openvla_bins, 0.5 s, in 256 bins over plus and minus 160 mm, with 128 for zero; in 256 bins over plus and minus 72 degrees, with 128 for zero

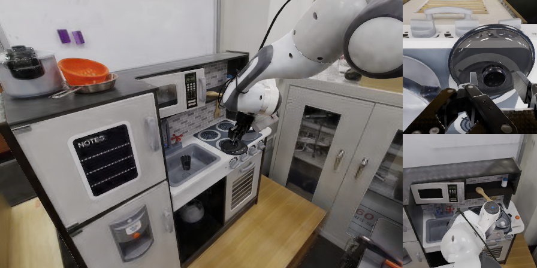R 153 26 902, -17 73 66, -74 35 -58, 50. Camera 586, -3 -87 -49

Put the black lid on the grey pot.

126 134 134 128 128 128 0
